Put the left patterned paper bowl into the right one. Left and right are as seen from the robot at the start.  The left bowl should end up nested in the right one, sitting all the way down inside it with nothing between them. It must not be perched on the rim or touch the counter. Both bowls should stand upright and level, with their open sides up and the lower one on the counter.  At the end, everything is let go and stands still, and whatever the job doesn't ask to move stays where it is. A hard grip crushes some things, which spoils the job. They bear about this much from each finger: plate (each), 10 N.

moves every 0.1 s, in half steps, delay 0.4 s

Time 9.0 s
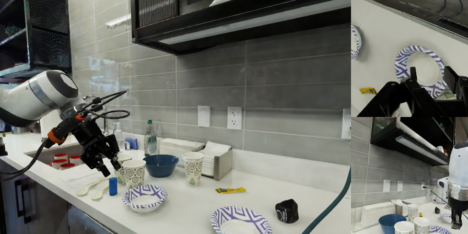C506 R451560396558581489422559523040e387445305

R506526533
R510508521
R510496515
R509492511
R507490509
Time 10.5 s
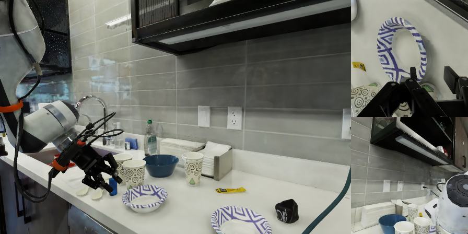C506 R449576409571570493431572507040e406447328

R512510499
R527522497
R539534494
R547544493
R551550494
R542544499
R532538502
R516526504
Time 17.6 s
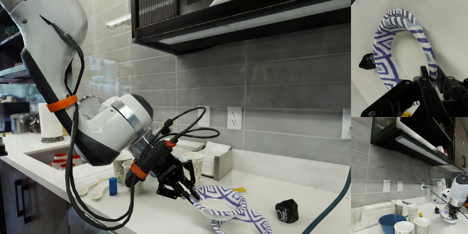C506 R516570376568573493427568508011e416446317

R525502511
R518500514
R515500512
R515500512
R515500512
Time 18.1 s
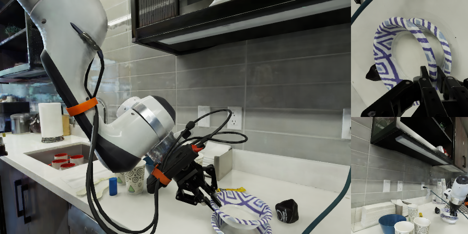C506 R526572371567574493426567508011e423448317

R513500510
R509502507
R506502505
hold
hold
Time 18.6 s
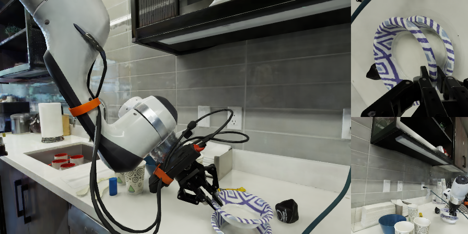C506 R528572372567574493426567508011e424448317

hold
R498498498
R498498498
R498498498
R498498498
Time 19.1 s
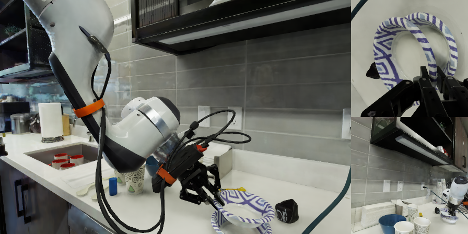C506 R529572372567574494426567507011e425448317

R498498498
R496498498
R496498498
R496498500
R496498500
R496498498
R496498498
R496498498
R496498498
R496504498500500502500
R496512496500500504500
R498524496501500508500
R498536496501500512500
R500540496501500512500
R500542498500502514500
R502534500501502510500
R504524502501502508500
R506516505501502506500
R507514505
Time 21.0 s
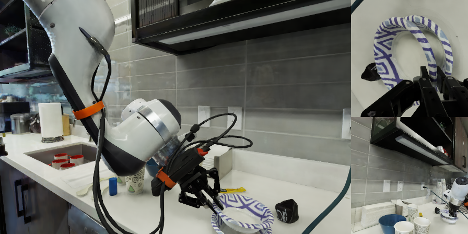C506 R528575371565576494424565507011e426449317

R507512505
R507512505
R509512505
R507508505
R506506505
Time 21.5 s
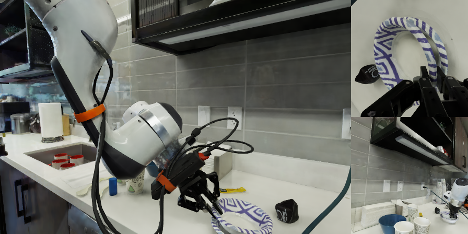C506 R527577371563578494423563507011e428449317

R504502502
hold
hold
hold
R496500502
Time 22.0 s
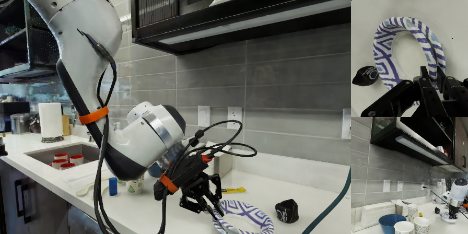C506 R528578371561579494421561508011e429450318

hold
hold
hold
hold
hold
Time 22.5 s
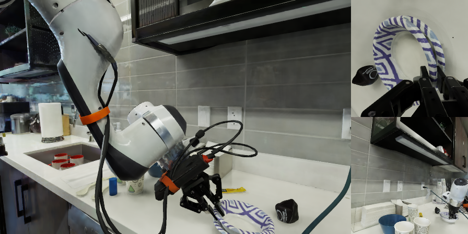C506 R529578372561579494421561508011e430450318

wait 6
R494498497500500500506
R492496499500500500506
R482494500500500498506
R472490501
R466488502
R462484500
R464470500
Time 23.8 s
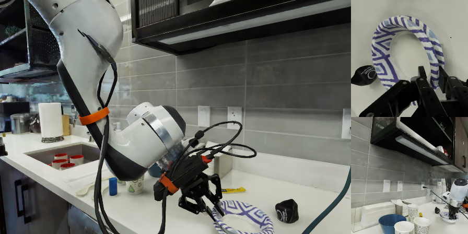C506 R528579372561579494421561507017e430450318

R466458498
R466430498
R464408498
R462392498496500498540
R460384495496500496540
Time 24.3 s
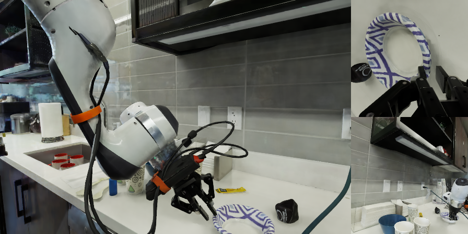C506 R523579372560580495421560507018e426449317

R465400492496500496540
R469420488494500495540
R475452487494500497540
R483474488496500500538
R489488491496500500529
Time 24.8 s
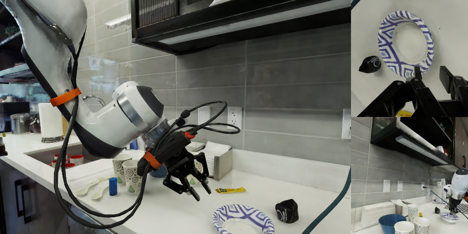C506 R518564374560580496421560509033e413445314

R493494493496500500520
R496494496498500500511
R496492496
R498492496
R498494496
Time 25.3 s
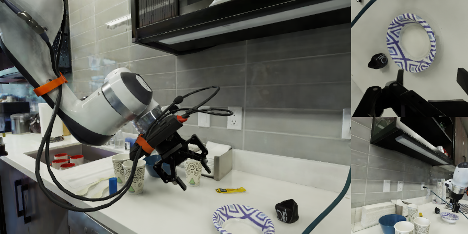C506 R515557373561579495422561508077e404444311

R498496498
hold
hold
hold
hold
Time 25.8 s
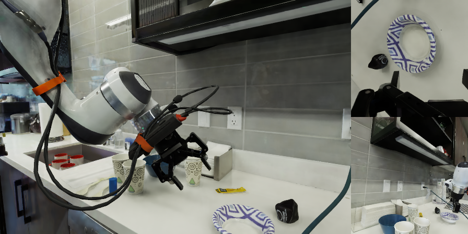C506 R515556373561579494422562508084e403444311

hold
hold
hold
hold
hold
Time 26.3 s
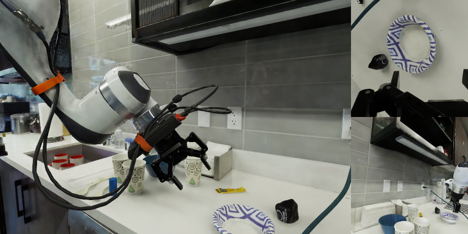C506 R514556373561579494422562508084e403444310

hold
hold
hold
hold
hold
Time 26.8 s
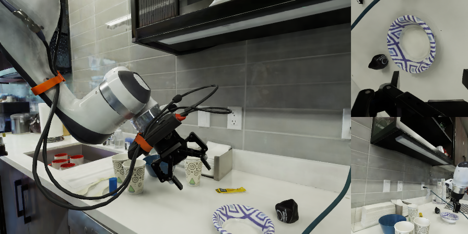C506 R514556373561579494422562508084e403444310

hold
hold
hold
hold
hold
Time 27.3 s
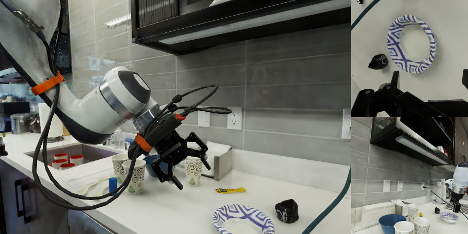C506 R514556373561579494422562508084e403444310

done
